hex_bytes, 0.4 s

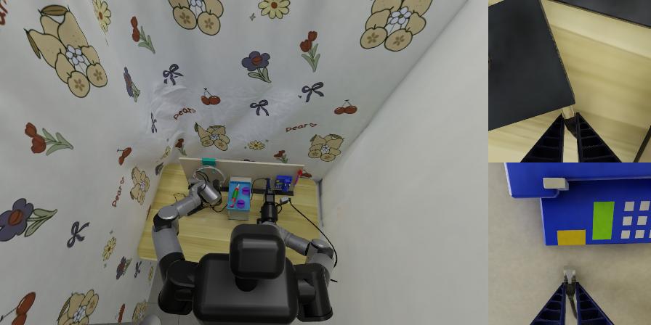R 162 1235 640, 9 -1 100, 0 100 1, 12. L -158 1394 547, -3 99 16, 98 0 21, 15. Camera 1413, 2 85 52, 100 -2 0

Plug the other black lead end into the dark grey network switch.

800800800800800800FFF7CC8238007FD7F8806FFF
